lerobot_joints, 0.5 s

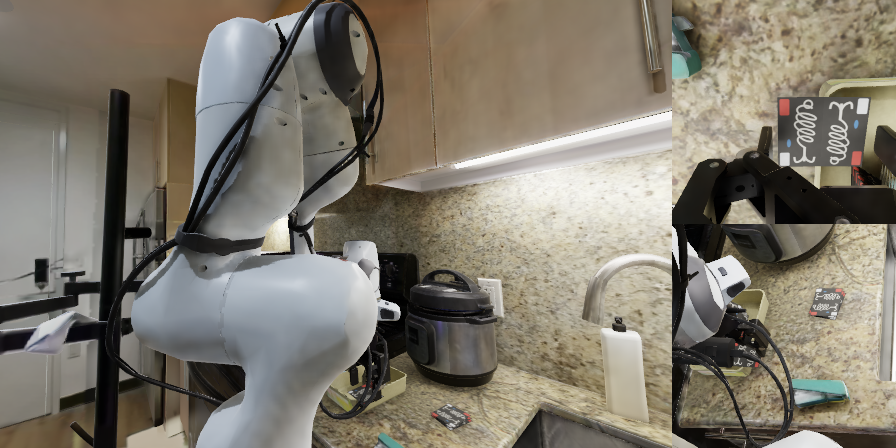R joints 40 0 -8 -159 0 159 34, 327 204 54, 0 0 -100, 3 100 0, 73. Camera -100 -287 404, 59 80 6, 81 -59 -4
{"j1.pos": 40.0, "j2.pos": -0.5, "j3.pos": -8.4, "j4.pos": -158.9, "j5.pos": -0.5, "j6.pos": 159.4, "j7.pos": 34.1, "grip.pos": 93}

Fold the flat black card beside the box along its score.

{"j1.pos": 40.0, "j2.pos": -1.5, "j3.pos": -8.4, "j4.pos": -158.8, "j5.pos": -0.5, "j6.pos": 159.2, "j7.pos": 34.1, "grip.pos": 62}
